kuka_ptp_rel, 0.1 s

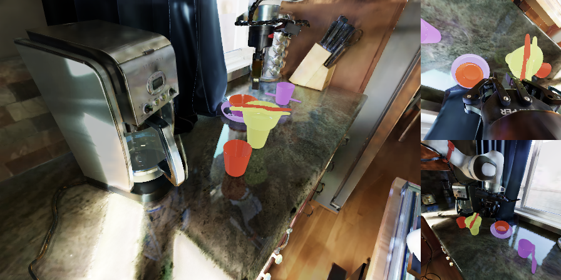R joints -15 11 7 -107 3 113 -38, 577 -58 170, -10 9 -99, -48 87 13, 32. Camera 242 518 426, 55 -58 -60, -73 -68 0

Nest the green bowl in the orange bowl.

PTP_REL {A1 -0.18, A2 -0.32, A3 -0.05, A4 -0.37, A5 0.67, A6 -0.39, A7 -0.70}
GRIP(31.9)
